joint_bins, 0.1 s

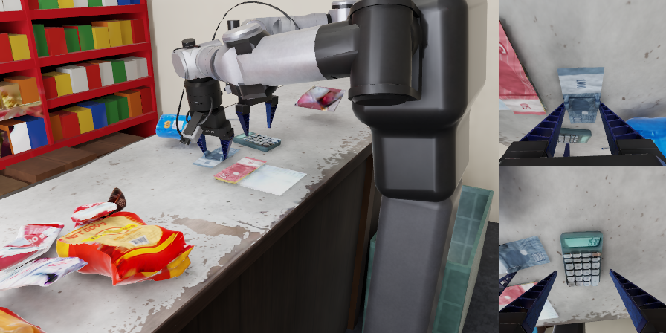R joints -84 -46 66 -65 -87 89 -44, 458 -190 48, 0 0 -100, -15 -99 0, 103. L joints -88 15 -59 -32 84 77 -37, 495 -19 14, 1 -19 -98, 100 6 0, 63. Camera -203 936 470, 48 -79 -39, -85 -52 1

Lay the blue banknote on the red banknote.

128 128 128 128 128 128 128 255 126 133 129 119 129 133 122 110
